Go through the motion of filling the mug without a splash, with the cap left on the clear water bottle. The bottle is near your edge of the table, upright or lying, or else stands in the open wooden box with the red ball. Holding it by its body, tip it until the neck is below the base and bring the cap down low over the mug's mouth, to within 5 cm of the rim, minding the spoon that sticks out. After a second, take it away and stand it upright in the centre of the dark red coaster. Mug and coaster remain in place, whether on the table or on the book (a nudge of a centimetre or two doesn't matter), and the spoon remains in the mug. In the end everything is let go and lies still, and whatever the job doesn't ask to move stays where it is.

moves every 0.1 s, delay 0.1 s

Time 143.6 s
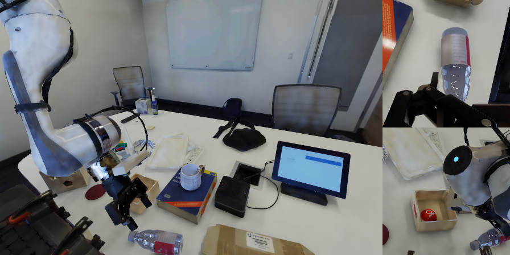C527 R462615325556577469483474405090e400456336

hold
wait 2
R505512499
R511524498
R517537496
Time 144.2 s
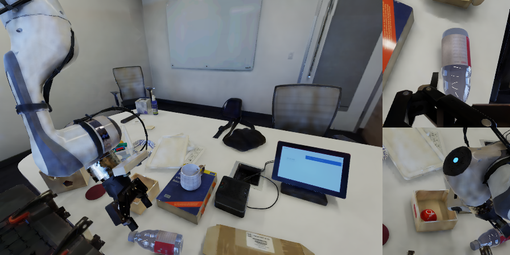C527 R462616326557576469483474405090e400458337

R520547494
R516542495
R515545492
R515546491
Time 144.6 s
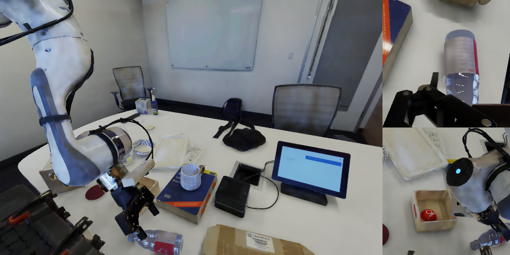C527 R468625324558576469483474405090e404467343

R512538493
R510534494502501503500
R508530495502501503500
R505524498502501502500
